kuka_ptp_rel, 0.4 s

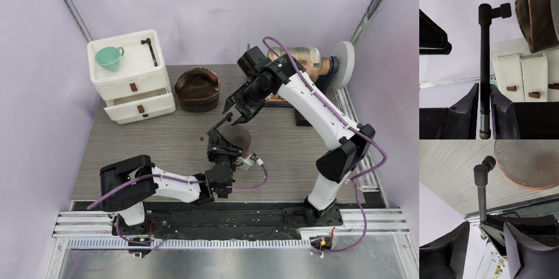R joints 35 100 111 -79 -11 83, 275 -31 258, 19 36 -91, -68 -62 -39, 42. L joints -77 96 39 60 -70 106, 240 22 218, 99 -12 1, 4 23 -97, 11. Camera -175 30 909, 49 2 -87, -4 -100 -4

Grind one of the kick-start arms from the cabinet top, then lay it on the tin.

R: PTP_REL {A1 0.02, A2 0.04, A3 0.01, A4 0.06, A5 0.01, A6 0.00}
R: GRIP(41.6)
L: GRIP(0.0)
